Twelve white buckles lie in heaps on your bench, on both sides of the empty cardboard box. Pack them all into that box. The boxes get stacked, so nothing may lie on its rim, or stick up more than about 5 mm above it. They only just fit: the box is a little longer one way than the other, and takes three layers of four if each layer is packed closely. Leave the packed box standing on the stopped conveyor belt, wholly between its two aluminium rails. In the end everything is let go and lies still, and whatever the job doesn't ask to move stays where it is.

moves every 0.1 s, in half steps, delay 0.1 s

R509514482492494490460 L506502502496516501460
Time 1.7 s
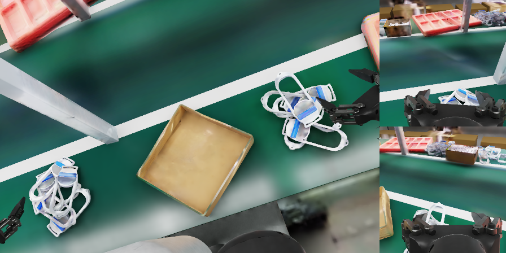C569 R532676322448556564579504561090e536655193 L342677266496559581600499506089e385633128

R521528462483486479460 L512504503490530499460
R528536450480482474460e582422467 L506506502487536501460
R529538448481482472460e583408461 L506508500489536501460e382444507
R529544442479480469471 L506508502489536503472e382436513
R525540447484480469483 L507512498487536503484
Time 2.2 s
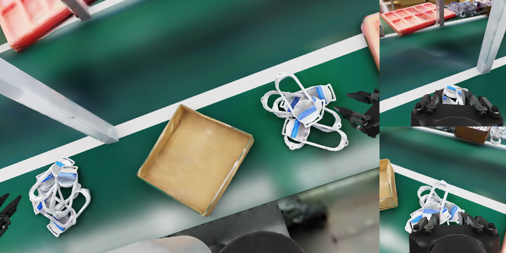C569 R538683312454573550572498569031e548643188 L346677267517564574598499478030e365626130

R520530458486480469495e561416484 L508508500489536503500
R514524464488480470500e567404490 L506510500489536503500
R510520470486478467500 L506508502488536505500e409446545
R509518475488478468500 L506508502490536508500e412444548
R504512485493476467500 L508508500490536508500
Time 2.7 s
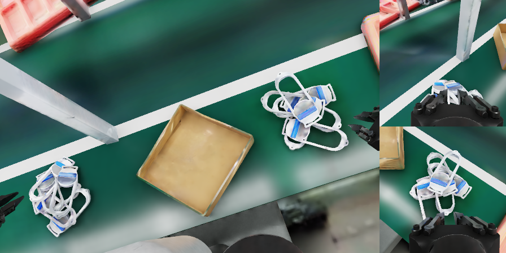C569 R543690303469588535558488580021e561625185 L349679268537572558585498448021e341614139

R504510487494478467500e547428519 L508510500490536506500
R499506489494478467500e546428521 L508510502490536508500
R500506485495476465500 L505508504490536508500
R496502493497484481500 L507506504492536508500
R493502496497494495500 L506506502493536509500
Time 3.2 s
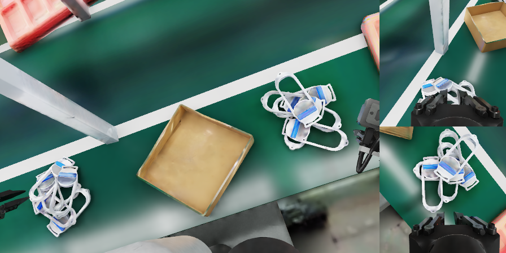C569 R545692301490595528538477590021e570612189 L352680268549579537563497423021e324603154

L508506502493536511500
L507506504493536511500
L510506503493536511500
L508508502495536511500
L508508502495538511500
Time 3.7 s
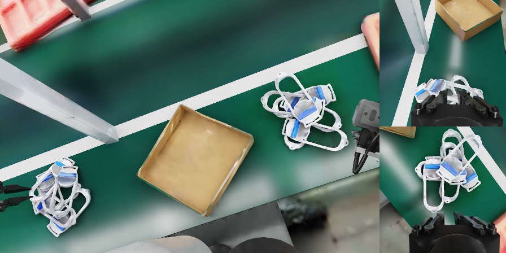C569 R545692301491596527537478590021e571611191 L355681269551585517535497407021e313592172

L508508500495538511500
L508508500497536512500
L509508498497536512500
L509508498497536512500
L508508500497536512500
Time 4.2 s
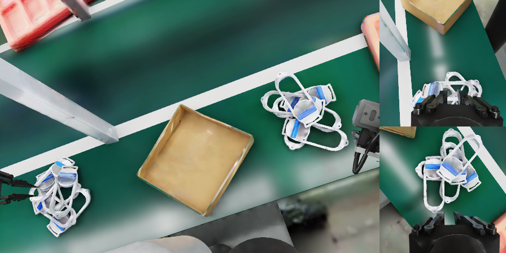C569 R545692301491596527537478590021e571611191 L358683270544590498503497400021e309581190

L508508500499536510500
Re502490499 L510506503501538511500
Re502490499 L510506503501538511500
L514504502501538511500
L512504501501536511500
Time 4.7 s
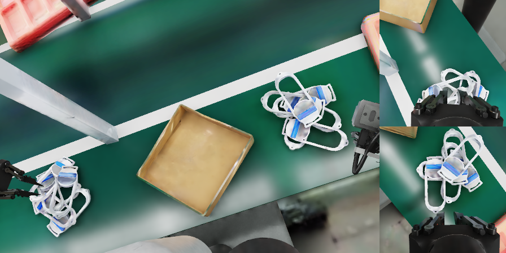C569 R545693300490596527537478591021e571610191 L360684271532594486471496404021e309574206

L514504502503536511500
L512506501504538509500
L515506500504538509500
L514506502506536510500
L516504502506538508500
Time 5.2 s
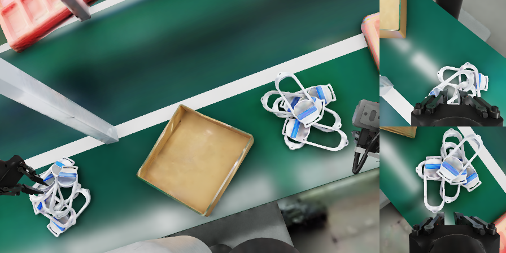C569 R545692301491596527537478590021e571610191 L362686271517597481442494419021e311570217

L514504502506538508500
L514506502506538508500
L516506500506538508500
L516506500507536506500
L516504502507536504500
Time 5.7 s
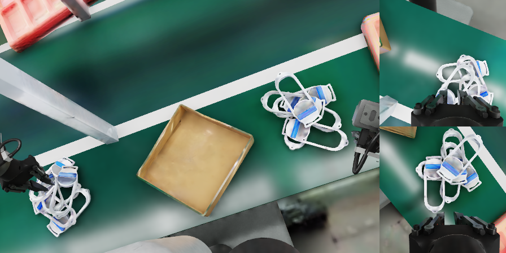C569 R545692301491596527537478590021e571610191 L365687273503599484419493442021e313567224

L515504500509536505500
L511502499505522504500
L512504495503522503500
L508506502507532504500
L511504497504522501500
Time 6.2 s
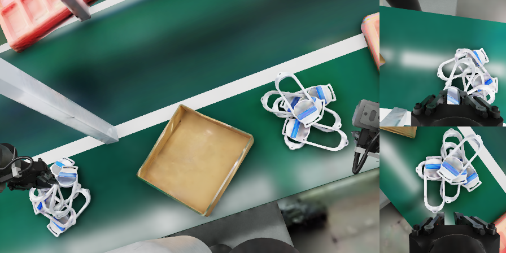C569 R545692301491596527537478590021e571610191 L367687274495599491407492464021e314567227

L510502494504522501500
L506504500508532502500
L509504496510536503500
L508504494510536501500
L508502492504522499500
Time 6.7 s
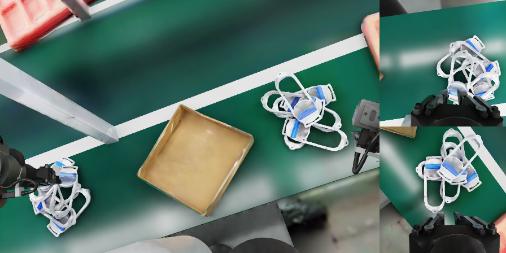C569 R545692301491596527537478590021e571610191 L368688275492600501401492490021e314567227

L504502493
hold
hold
L503520488499502510500
L505538481497506518500
L508554471495510526500
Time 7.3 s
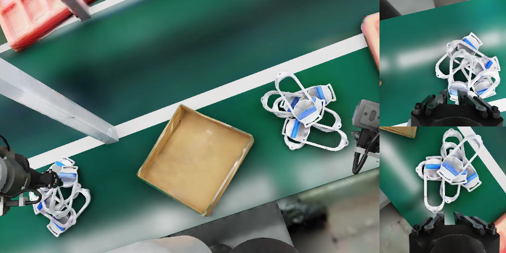C569 R545692301491596527537478590021e571610191 L368689274489599503401489495021e314568227

L503558474496512530500
L500556477494512528500
L494552486496508524500
L489542495499504512500
L488536497
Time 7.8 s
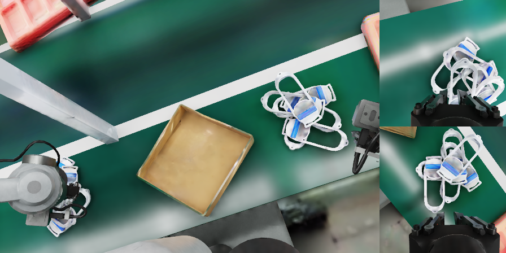C569 R545692301491596527537478590021e571610191 L368703269466594502406466505021e326576253

L488526499e509502511
L490520497e511498513
L494510500499500502480
L496504501499500502480
L498502499500500500488
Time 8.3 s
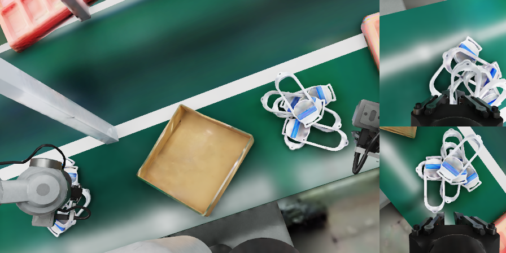C569 R545692301491596527537478590021e571610191 L367708268465594501406465505009e327577255

L498500499
L498482499
L500464500
L512446503502502499496
L525440509504504495496
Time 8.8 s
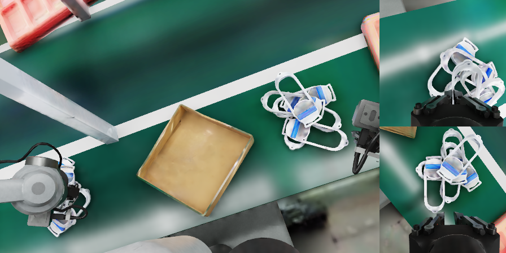C569 R545692301491596527537478590021e571610191 L367704268465594501407465505005e327575254

L519462505503504497496e504464495
L507486504e506482502
hold
hold
hold
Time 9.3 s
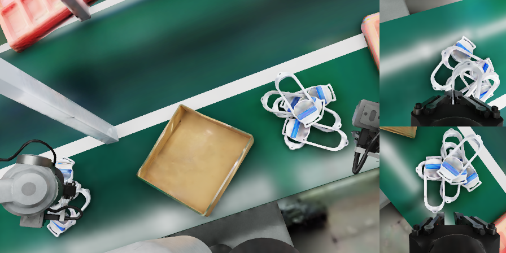C569 R545692301491596527537478590021e571610191 L369698269466594503406466507005e328569253

L526490505503504497496
L552480514506508493496
L569482519507512489496
L569490519507514489496
L572498518508516488496
L572500518510516488496
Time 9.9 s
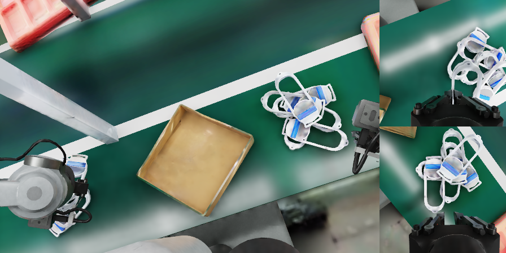C569 R545692301491596527537478590021e571610191 L383695273473596511405472513005e331569258

L572502518508516486496e524504527
L572502516508518486496e522504525
L569500519508518486496
L572500516508520486496
L570500515508520486496
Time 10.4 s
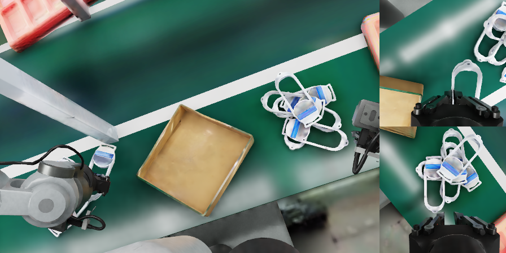C569 R545692301491596527537478590021e571610191 L400695278488597522405482526005e336571263

L571502513506520485496
L570502515506518485496
L569502519506518487496
L569500519504516487496
L569500519504516487496
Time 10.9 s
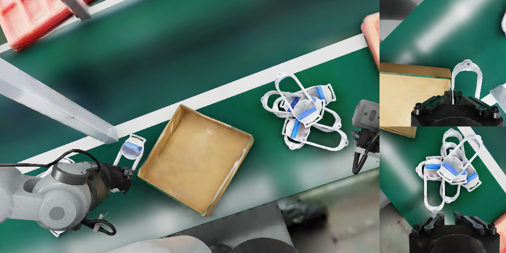C569 R545692301491596527537478590021e571610191 L418695282504596528409492541005e340574268

L542500514502510492496
L535502510501506496496
L539502511502506494496
L542502512502508494496
L526500509503506497496
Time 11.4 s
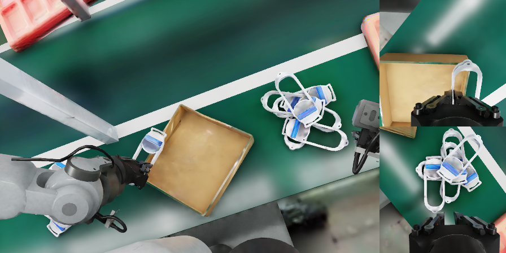C569 R545692301491596527537478590021e571610191 L430695285513595529412497548005e344576271

L523500508e499522502
L521500506501502496496e498526501
L521500506
L515500506501502498496
L515502504
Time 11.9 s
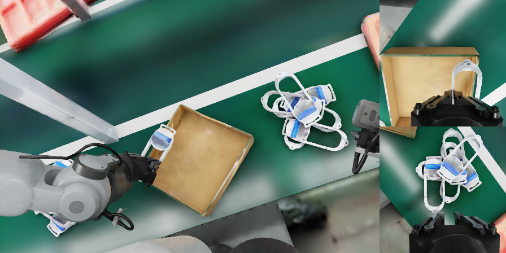C569 R545692301491596527537478590021e571610191 L435695287516594530414499551005e346580273

L513502504501502498496e496518499
L513500504e493522496
L511500505501502498496
L509500505
hold
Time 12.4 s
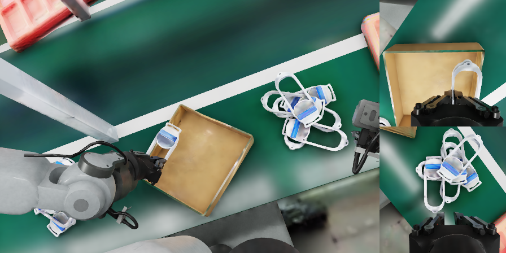C569 R545692301491596527537478590021e571610190 L438695287517594530415499552005e346583273

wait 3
R487514488501498502500 L502516501502502499496
R475528477502498507500 L504530499505502497496
R466540466503498511500 L499544496
R464544465503498511500 L499546496e500538500
R463548467503498513500 L498544499e502536501
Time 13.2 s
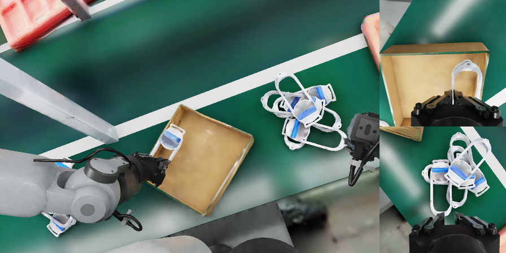C569 R540698297486595529536477591021e568611186 L439701288519593532416499554005e347587274

R464548473503498513500 L496540499
R473548484503500511500 L498536499
R477546492502498509500e482526491 L498532499
R485540500 L498526499
R490534508 L498522499
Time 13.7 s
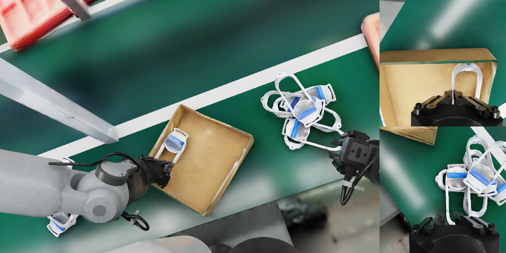C569 R533709293477592531536478591021e563615181 L439709287519593531415499553005e348594274

R491524510 L500518500
R493518509 L500514500
R496510505500500500480 L500508500501500498514
R498506501500500500480 L500504500501500498510
R498500501500500500488 L496502499500498500508e507490506
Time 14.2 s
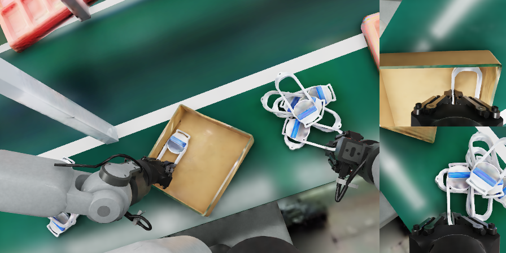C569 R532713295477592531536478591009e563618183 L439712288520593532416500554010e349596274

Le507488506
R499490487 L495478496
R498484477 L493462494
R497484472 L497460495
R495476459499496502496 L489452493500500500506
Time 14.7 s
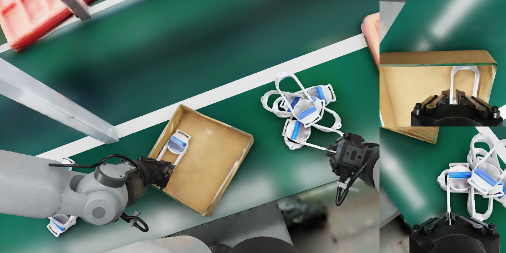C569 R532712293477592531536478591005e562616180 L438708287519593532415500553014e348592274

R494464446498492501496 L482438491501500498506
R500476461 L487456494502500499505
R502492484 L497484495
R499500496
hold
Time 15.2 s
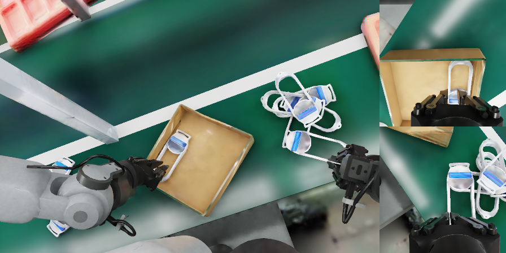C569 R531707285475592530533479592005e559610174 L436700286520593532415500553020e344585271

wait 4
R496482476500492500496 L480478499
R494466453498486501496 L462456496
R491460443496484501496 L445454497502498499500
R486460446496482499496 L438466498
R466464457496480499496 L428482499
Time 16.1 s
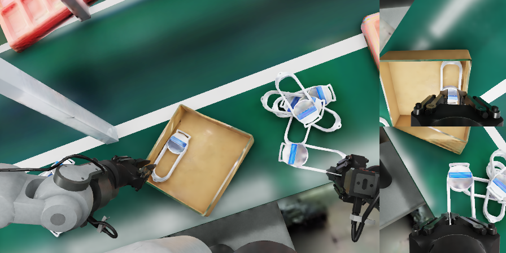C569 R529701277471592526523481595005e557604170 L428693285520592533415500553020e336578265

R453470468496478499496 L426490504500498500500
R437478489496474501496 L424498504
R433486502496472501496 L424500504498496501500
R429492516496470501496 L424500504
R428496522496468499496 L423498508497498503500
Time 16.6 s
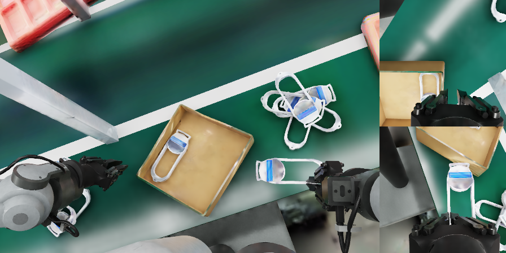C569 R516695272467593515503485599005e562599175 L410691285520592532414501552020e323571247

R427498525498466499496 L421500509496496505500
R427500525498466501496 L422500512496496505500
R429500526496466499496 L423502508495496505500
R430500526496464499496 L421500509493496504500
R430498526496464499496 L421500509492496506500
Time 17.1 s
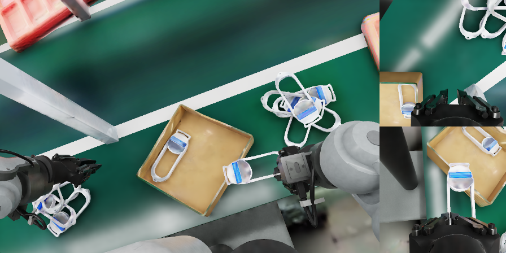C569 R499695276465594502477489597005e577604202 L392691286517594528414500550020e317566233

R432500527497466497496e539480683 L420500513492496508500
R432500527497464497496e524460698 L421500509490498508500e505464483
R435500526497464495496 L420500511490498508500e512456493
R438502529498466493496 L416500510489496509500
R441502527498464493496 L416500510487496509500
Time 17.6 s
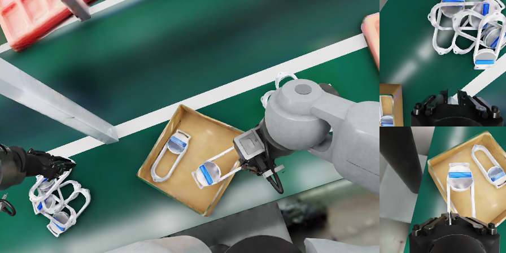C569 R480695281465593488452493587005e582597245 L374691287511598519413500549020e317558227

R446504529498466491496 L418500511487498509500e526454520
R444504528500466492496 L418500511487498509500e537444533
R441504525500468494496 L425498508487498509500
R438504522498470493496 L431500508487496509500
R435504524498474493496 L448500506487498509500e542462549
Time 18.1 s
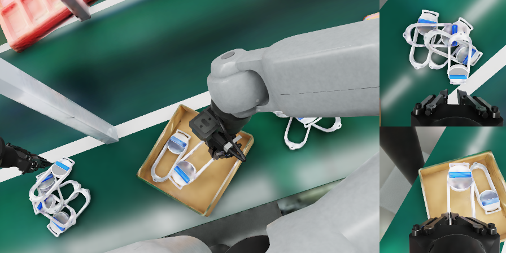C569 R465694287473594477431498572005e563574287 L356691288505600507412501547020e322549231

R435504526499476496496 L459500507489498509500e554456561
R458504515501484498496 L474498505494500507500
R465504513501488498496 L481500501495498505500
R463502513499490498496 L487500501493498504500e541478540
R460502516501490498496 L487500501493500504500e551472549
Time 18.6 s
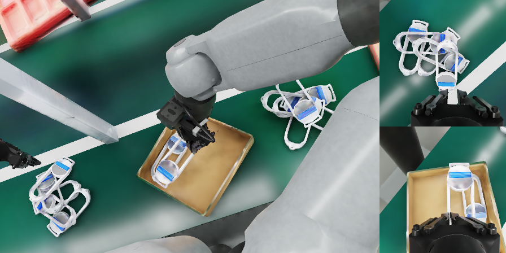C569 R453695291479594472421500561005e545570303 L349691289500600499411500546020e330543239

R472502511501492498496 L487500503495502505500
R477502508500494500496 L489500501
R479500509500494500496 L494502500498498501500
R481500507 L495502496e538484529
R484500506 L496502499498500501500e544482535
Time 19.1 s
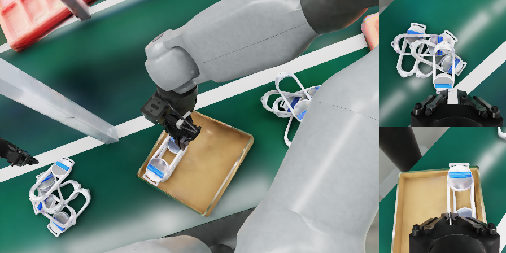C569 R447695293481594471418501557005e537570308 L348691289498600496411500546020e337540246

R486500506501496498496 L492500500
R488500507 L494500500498500501500
R488500507 Le520494516
R489502503500498500496 Le526492520
R491502504 L496500499498500501500
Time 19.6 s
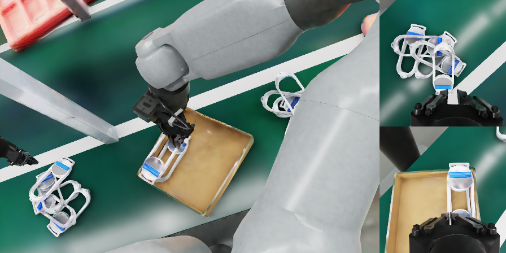C569 R444695294482594471417501555005e533570309 L347691289497600494411500546020e343537251

R493500502
R497500503
hold
hold
hold
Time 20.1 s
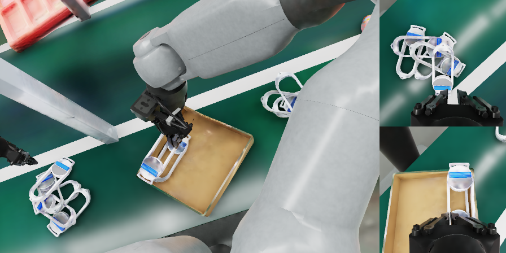C569 R443695294482594470416501555005e532570310 L347691289496600494411500546020e345537252

hold
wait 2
R499514504500498500496 L493518488
R498528506502496499496 L486534475
R498540506 L482546468
R500542500 L486550469499500502500
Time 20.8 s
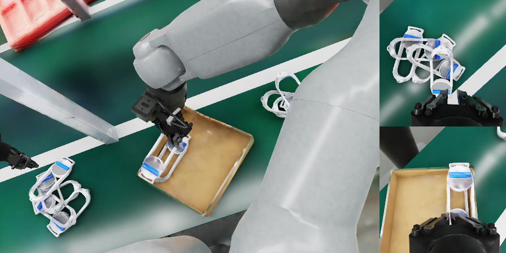C569 R443698295483594471415501553005e530571311 L345695287496600494411499546020e344539253

R502538499 L490550476
R502534499 L493548481
R502528501 L494540490
R502526501 L495534496
R500520500 L498526499
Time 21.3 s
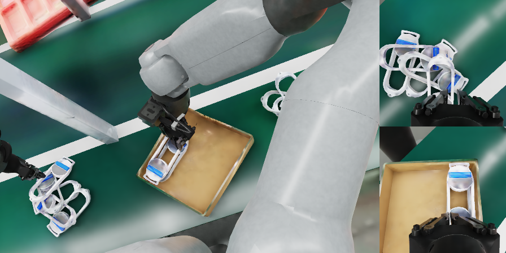C569 R443706295483594471415501553005e527576313 L343707282495600493411499546020e341547257

R500516500 L500520500
R500510500500498500514 L499510502502500501480
R502506501500498500510 L499504502502500501480
R502502501500500500507 L500500500501500498488
hold
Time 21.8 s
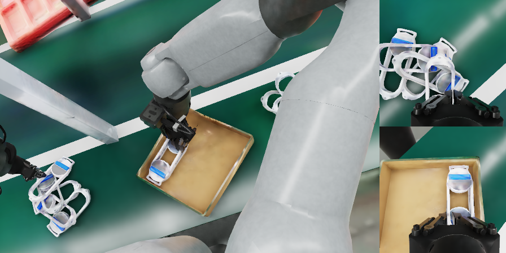C569 R442709295484594471415501552014e527577313 L343710282495600494411498546005e340550258

R505478505500504500500 L499480502
R506456508499506502500 L499462502
R513444514499516504506 L508444500
R520442516498524506506 L519438497502502501496
R518464511501516504505 L517460498
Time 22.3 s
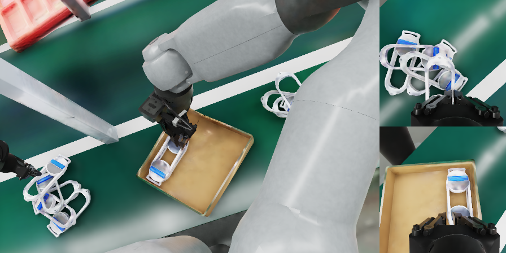C569 R444701296480594471419501558017e532574311 L344702283496600495411499546005e341545255

R509486507501506502500 L507486498
L501498496
hold
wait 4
R519488505499512502500 L525488499502500499496
R539474511499524504500 L551476497
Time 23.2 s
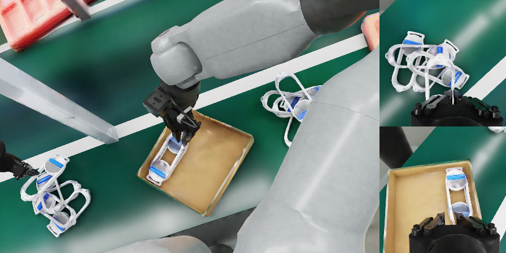C569 R446698297477593472422500563019e540573306 L346698282496600495411498546005e342540253

R555476513498532506500 L571478499505502495496
R556482514498534508500 L573488499505502495496
R561490513498536508500 L574496496505502495496
R561492513498536508500 L577498499505504495496
R561496511497536510500 L576500494505502495496
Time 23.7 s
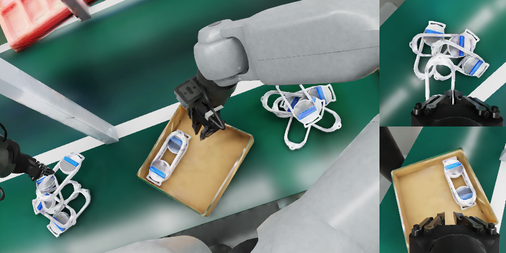C569 R459694300466592479441497581019e560576291 L361695282498600500412498547005e345537252

R561498513499538510500 L576502494505502495496
R561498511500540508500 L576502494505504495496e497514510
R560498508499540510500 L578502497508504494496e495516511
R558496510501540511500 L578502495508502494496
R559498510501542511500 L577502492506502493496
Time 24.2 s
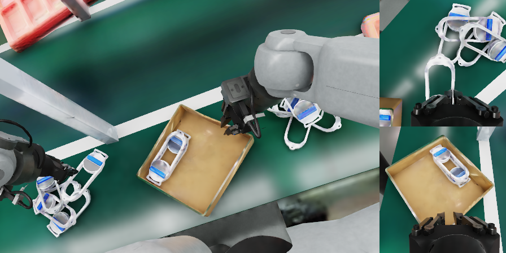C569 R474693303455589492470494595019e578587263 L379695282501600506412498548005e346539255

R558496510501542511500 L579502493506502493496
R559496512501542511500 L576502494508502494496
R559498510501542511500 L576500494508504494496e495532519
R562500509502542509500 L576500494506504493496e490538520
R562500507504542507500 L579502493506502493496
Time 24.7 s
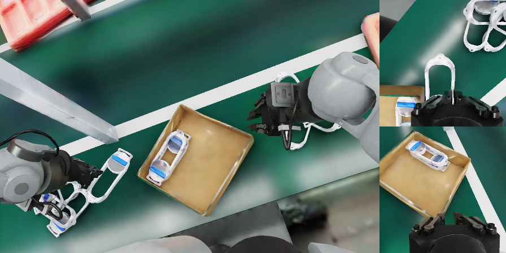C569 R488693307449585510504491599019e583602230 L397695281505599513413498549005e348544261

R564500509504542507500 L578502495508502494496
R564500507504542509500 L577502492506502493496e505544528
R564500509504542507500 L576500494506502493496e497552526
R557500505504540507500e468510414 L578500495506502493496
R548500505504540507500e467508423 L578500495506502493496
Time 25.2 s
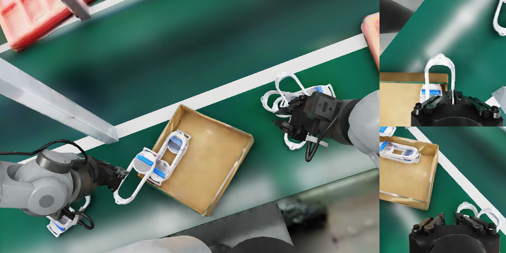C569 R503693310451581532539487591019e577609204 L415695281510598519413499550005e350554268

R539502500505538505500 L576500494506502493496e512558530
R531502500505536505500 L574500496506502493496e505568528
R523502498505536505500 L578500495506502493496
R518500501505536505500 L578500497505502495496
R511498499505534505500 L578500497505502495496e522574527
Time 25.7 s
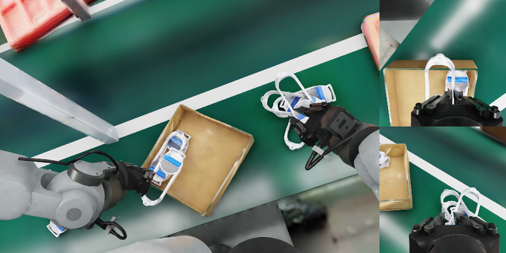C569 R512693312462577551566485573019e568613187 L433695280514596525414499551005e355566276

R508498500505532505500e466512459 L573500499505502495496e511586522
R502498499503518505500e487496480 L549502497
R502502494501514502500 L543500502
R507502498502516501500 L541500503502500499496e506560508
R501502498501516502500 L546500500503500497496e501576504
